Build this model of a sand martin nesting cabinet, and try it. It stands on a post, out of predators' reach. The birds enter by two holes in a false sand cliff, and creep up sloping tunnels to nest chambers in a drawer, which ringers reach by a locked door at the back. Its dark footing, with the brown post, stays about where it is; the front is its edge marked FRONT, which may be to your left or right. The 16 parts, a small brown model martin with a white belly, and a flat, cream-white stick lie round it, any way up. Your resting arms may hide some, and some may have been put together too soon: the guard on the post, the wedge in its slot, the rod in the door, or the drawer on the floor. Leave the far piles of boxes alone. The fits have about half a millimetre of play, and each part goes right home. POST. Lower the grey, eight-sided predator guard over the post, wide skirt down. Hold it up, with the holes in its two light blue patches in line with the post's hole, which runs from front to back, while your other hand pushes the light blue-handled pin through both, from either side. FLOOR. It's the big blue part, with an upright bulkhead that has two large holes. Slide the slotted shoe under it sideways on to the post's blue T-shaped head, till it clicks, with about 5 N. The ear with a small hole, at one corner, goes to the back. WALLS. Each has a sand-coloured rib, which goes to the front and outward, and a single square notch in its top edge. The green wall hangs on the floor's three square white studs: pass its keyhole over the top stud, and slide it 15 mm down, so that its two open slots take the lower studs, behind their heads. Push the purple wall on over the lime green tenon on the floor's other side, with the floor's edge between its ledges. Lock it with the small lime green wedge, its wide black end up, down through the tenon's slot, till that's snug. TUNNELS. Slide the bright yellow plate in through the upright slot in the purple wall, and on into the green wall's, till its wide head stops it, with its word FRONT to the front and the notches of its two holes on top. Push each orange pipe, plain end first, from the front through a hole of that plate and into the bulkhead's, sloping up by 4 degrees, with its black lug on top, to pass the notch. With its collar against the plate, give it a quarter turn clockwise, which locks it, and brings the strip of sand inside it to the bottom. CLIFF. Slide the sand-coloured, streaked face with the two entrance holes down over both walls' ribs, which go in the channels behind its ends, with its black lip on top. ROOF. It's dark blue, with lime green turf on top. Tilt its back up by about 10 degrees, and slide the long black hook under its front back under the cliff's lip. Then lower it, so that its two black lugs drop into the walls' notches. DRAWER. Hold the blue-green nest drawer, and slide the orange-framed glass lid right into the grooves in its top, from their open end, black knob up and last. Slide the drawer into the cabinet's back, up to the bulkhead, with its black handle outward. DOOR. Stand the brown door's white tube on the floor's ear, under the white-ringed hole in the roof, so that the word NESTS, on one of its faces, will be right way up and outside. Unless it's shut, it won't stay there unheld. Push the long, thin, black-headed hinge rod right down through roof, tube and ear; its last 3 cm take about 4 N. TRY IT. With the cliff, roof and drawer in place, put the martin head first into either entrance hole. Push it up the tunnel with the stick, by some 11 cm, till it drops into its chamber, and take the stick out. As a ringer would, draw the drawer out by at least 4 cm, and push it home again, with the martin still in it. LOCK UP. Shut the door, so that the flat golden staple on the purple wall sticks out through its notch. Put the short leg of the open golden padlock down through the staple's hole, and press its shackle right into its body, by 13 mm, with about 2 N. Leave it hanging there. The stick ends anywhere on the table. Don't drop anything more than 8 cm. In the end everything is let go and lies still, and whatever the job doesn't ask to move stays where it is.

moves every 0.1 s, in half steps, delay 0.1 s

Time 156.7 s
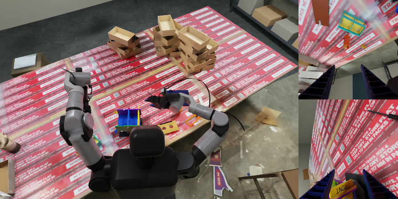C557 R490770421437562546563576484063e588714351 L389736367485591462596503471057e413675333

R520492501495496480500 L478542448489512487500
R522492504495498480500 L478546446487512487500
R512492501497498486500 L486530465491508491500
R518496501495498486500 L488534471498510498500
R528500500493496481500 L488550467502516498500
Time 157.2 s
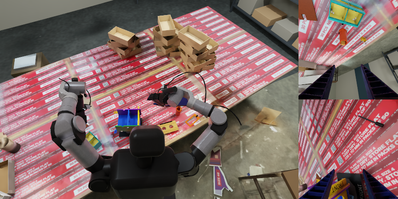C557 R496768421448574542576563482063e584710353 L384746356490589455592491463057e405675328

R532496502493498479500 L489558457500518498500e490486465
R520496501495498488500 L492538469498512498500e503488480
R522498500495496488500 L490538469500512500500
R536502499493496481500 L488554469506518502500
R540500499491496479500 L491560461504520502500
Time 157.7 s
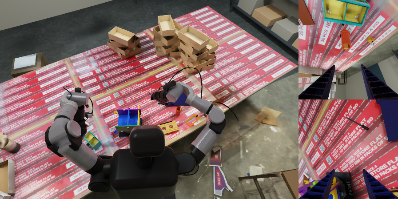C557 R504768421460584537585549481063e581708354 L381758348484590459586492450057e402672321

R524500500495498488500 L496540474502512500500
R528502500495498488500 L494542474504514502500
R544506495491494481500 L488554473508520507500
R550506498489494479500 L491562463508520505500e476502468
R530502498493496487500e489508509 L496540474504512502500e480506477
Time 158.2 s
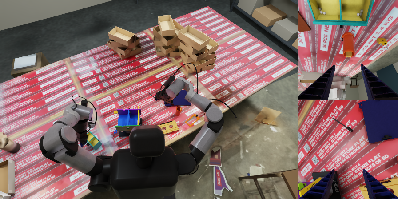C557 R515769421473592529592533480063e578706356 L378772341475591467577499437057e399671314

R536506497491496487500e491510509 L503516486
R557512492485492483500
R559512492485494483500
R557510490487494485500
R561510486485492485500
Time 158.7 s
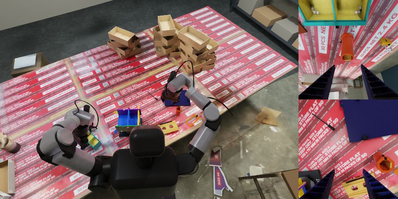C557 R528771419486597519597517482063e575707358 L378775338474591469575499434057e397672312

R561512486485492487500
R535508492490496493500
R527506492490496495500
R529506488488494493500
R529506488490496495500
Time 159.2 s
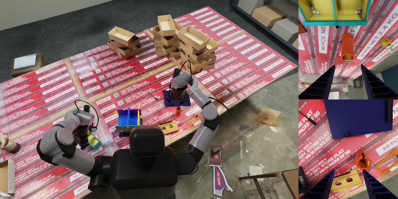C557 R540773417495600508599506486063e573707359 L378775339473591469575499434057e397672312

R523504492492496495500
R519504493494496498500
R514504495496496498500
R513504493
R512504495496498498500
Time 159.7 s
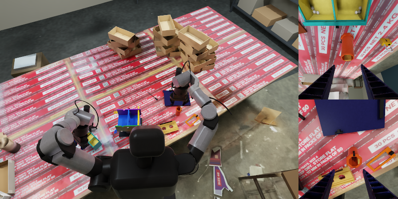C557 R546773415498600502599502488063e573708360 L378775339473591469575499434057e397672312

R510504495e492490499
R508504497496498498500e492488499
R510500499
R504500498496498500500
hold
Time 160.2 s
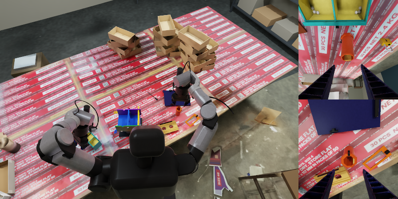C557 R549774414500600500599500489063e572706359 L378775339473591469575499434057e397672312

hold
hold
hold
hold
hold
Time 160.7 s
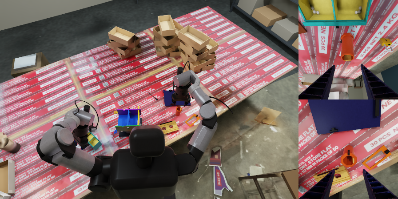C557 R549774414500600499599500490063e572707360 L378775339473591469575499434057e396672312

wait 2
R502520498 L494518496500496500500
R502536498 L489534489500492500500
R504528498 L491526487
R504524500 L493520491
R502526500 L492522493500496502500
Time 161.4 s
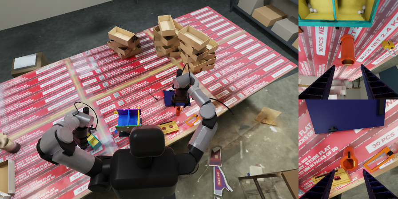C557 R548779413500600498600500490063e573708360 L377780337474591468577500436057e395673314

R504522498 L495516492
R504514500 L497512492
R504514502 L496514494
R502516502 L497514492
R502514500 L496512494
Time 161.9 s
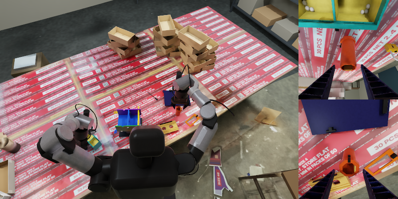C557 R549784413500600498600500490063e573710360 L376785336474591468578500437057e394675315

R502512500 L496510494
R502508500 L496510494
R502504502 L496510494
Re500490496 L496510496
Re500488496 L496506496e490506497
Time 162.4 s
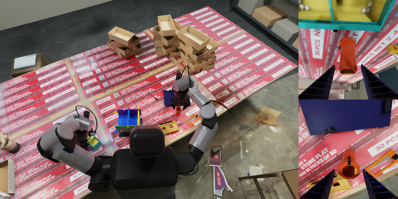C557 R548786413500600498599500490063e574711360 L375787335474591468578500438057e394675316

R502498502502500498460 L498502498500500500460e490504495
R500498502502500500460 L500500500500500500460
R500500500502500500460 L500500500500500500460
R502500500500500500460 L500500500500500500463
R502500500500500500460 L500500500500500500463
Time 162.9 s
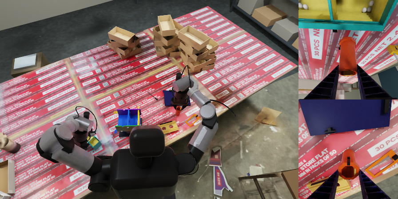C557 R549786413500600499600500490044e574710360 L375788335474591468578500438037e392676316

R502500500500500500460 L500500500500500500463
hold
hold
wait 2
R500470500
R500440500
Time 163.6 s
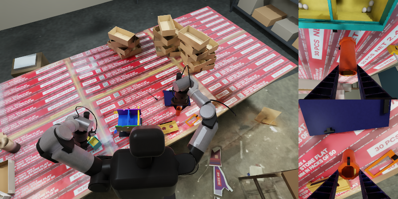C557 R549785413500600499600499490044e573709360 L375788335474591468578500438037e392676316

R500454504
R500486502
R500500498
hold
R500500502e500500500
R499504510504500500490e500502502
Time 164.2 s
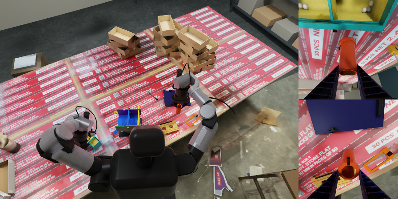C557 R549778414500600499600500490044e573707359 L375788335474591468578500438037e392676316

R494510522508500499490e500506502
R494514534512502499490e500510504
R487516547518502501490e498514506
R484518557522502502490e500516506
R479518565524500502490e495518508
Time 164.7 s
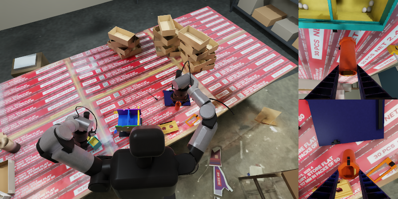C557 R547781424500599513599501489044e572709360 L375788335474591468578500438037e392676316

R473516574528500502490e495522510
R468512582532500504490e495526510
R460516585533498508490e497530510
R500500500500500500490
R500500500500500500490
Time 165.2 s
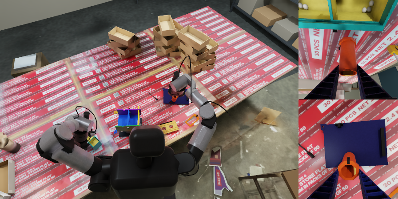C557 R543782438499595532599505489044e572712361 L375788335474591468578500438037e392676316

R505496542516502499490
R494502522508500501490
hold
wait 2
R490476503504496500490 L500470500
R479450507510494501490 L500440502
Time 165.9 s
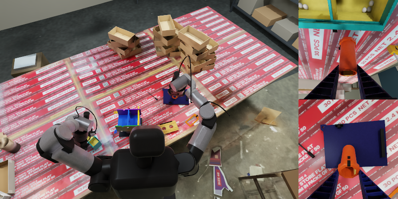C557 R543781441499594535599505489044e572713361 L375787334475591467578500438037e392676316

R465456514518488503490 L498432522500494496490
R459480517520486503490 L499436536501488492490
R457494513520484503490 L499440544501486492490
R455494509520484503490 L511446549503488486490
R456498505518486505490 L520452552505490480490e481516509
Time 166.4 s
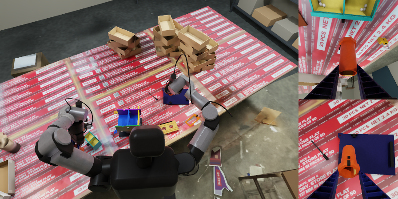C557 R534774444492587549600509501044e575711359 L376771340483592465582493444037e393674312

R452500505518484505490 L524454554505492480490e481518515
R472500502512490503490 L515470537503494486490
R465500491512490507490 L521476540507498484490
R451498487515486513490 L533472546510500479490
R443502478513482513490e525522488 L535470551512502477490
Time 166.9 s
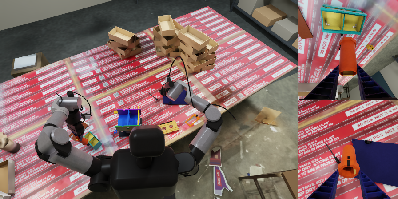C557 R521773444479577560598514516044e580712357 L383761353503595469582480447038e390678315

R446502474515482513490e527526486 L537474551514504477490
R438502468515480515490 L540476555516504475490
R448504468511484513490 L533480544513504481490
R454506465513484515490 L535482543513506481490
R455508459517480517490 L545482549518508475490
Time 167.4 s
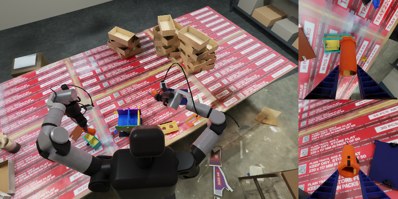C557 R509774437462567564592522531044e585716353 L392756364520596479576471441038e388680317

R464510463511484513490 L533486538513506481490
R473512460513486515490 L536486537515506481490
R473512452519482519490e539542465 L547484543520508475490
R481518457511486513490e528536474 L534488532513506483490
R500518468515488511490 L536486529515506483490
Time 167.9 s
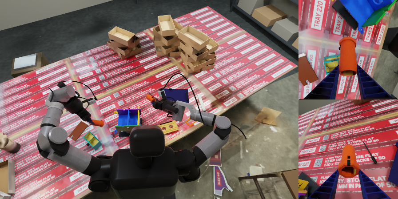C557 R500777427444551565583529548044e593723346 L403752374538592491565466432038e386683319

R512518471525484514490 L551480538522508475490e470528494
R514524475512490507490 L534486524513506483490e472526496
R519518483514488503490 L535486518513506481490
R523510488528478504490 L550478524520508473490
R531524482524478502490 L559472518524510470490
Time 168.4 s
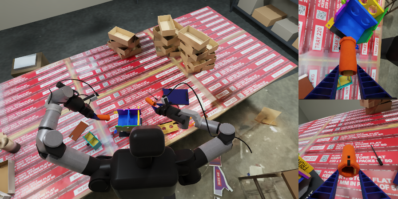C557 R502780421431534564572524565044e600731338 L413748381554584501555466424038e380688317

R525516482524476498490 L557470512524510472490
R514504479524472500490 L554466498524510472490e458546467
R510502475520472499490 L553462488524510470490e455554461
R502498470518470501490 L550460471526510472490
R498494466516470501490 L545460457526510476490
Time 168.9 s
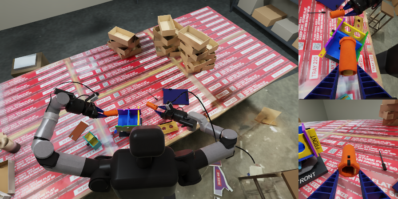C557 R505782415416521550553509585044e603736332 L427739381575565513540472413038e371699309

R499498480508482501490 L530472468517508485490
R497494484506484500490e495488510 L523478461515506489490
R498492476508478501490 L524478446519506489490
R500490474508476501490 L529474434523508490490
R501496486504486500490 L517484459514506495490
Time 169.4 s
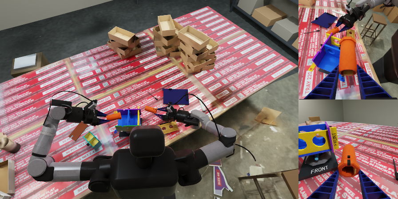C557 R504780407406516531532501595044e602735334 L435732367585550519531484406038e363718297

R501494486502488502490 L513494459514504499490
R500490474504480502490 L516498443518502501490
R502490474504478502490 L519498431520502501490
R501492484502486502490 L513500451514502501490
R500490476504480504490 L507500480506502502490
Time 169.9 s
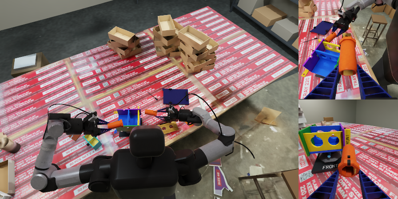C557 R504778402403514518519500598044e601734336 L438731356585547524529495404038e362732290

R497486464504472504490
R500490474502478502490 Le500506506
R489494489502490500490 Le500508504
R480496495502496500490
R478496494
